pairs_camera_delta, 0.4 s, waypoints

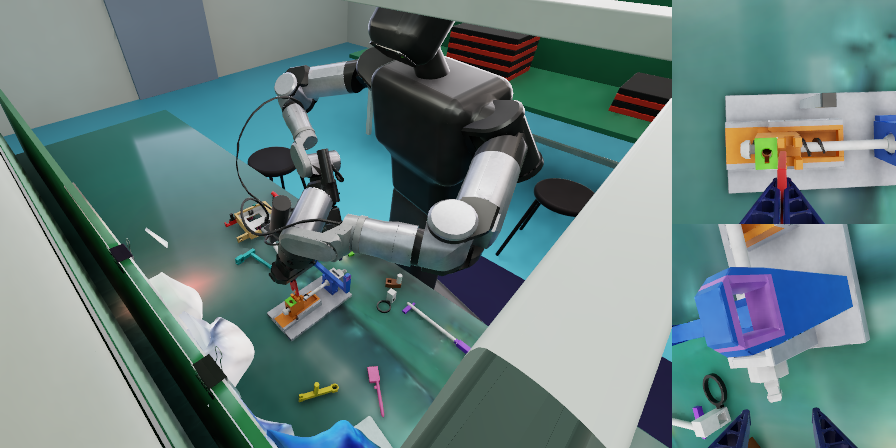R 4 100 1087, 15 99 7, -37 -1 93, 37. L -112 138 914, -22 47 86, 75 -48 46, 4. Camera 871, 0 -76 -65

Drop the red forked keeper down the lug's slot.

R: position x=+10 y=-18 z=+27 rotation rx=+8.8 ry=+22.1 rz=+8.6 grip=-1 | L: position x=+91 y=-55 z=+74 rotation rx=-0.9 ry=-1.9 rz=+0.7 grip=-4
